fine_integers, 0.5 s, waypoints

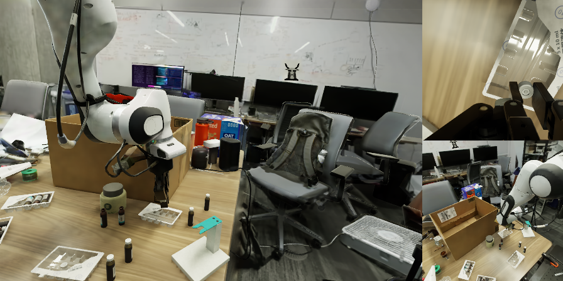R 571 -73 74, 4 -12 -99, 96 28 1, 13. Camera 27 -302 449, 95 17 -27, 20 -97 9
57084,-7313,7393,18266,24248,-1020,1331

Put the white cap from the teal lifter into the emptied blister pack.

58290,-7521,3186,17614,24615,-1226,0
